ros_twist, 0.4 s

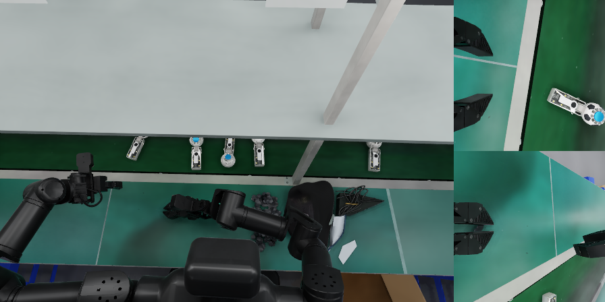R 312 245 24, 5 75 -66, 100 -8 -1, 11. L 377 474 103, 25 5 -97, 17 -98 0, 66. Camera 38 -19 1224, 42 2 -91, 5 -100 0

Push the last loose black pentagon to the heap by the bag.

right_twist: {linear: {x: -0.026, y: -0.276, z: 0.000}, angular: {x: -0.49, y: 0.03, z: -0.01}}
right_gripper: {position: 0.009}
left_twist: {linear: {x: 0.000, y: 0.000, z: 0.000}, angular: {x: 0.00, y: 0.00, z: 0.00}}
left_gripper: {position: 0.066}
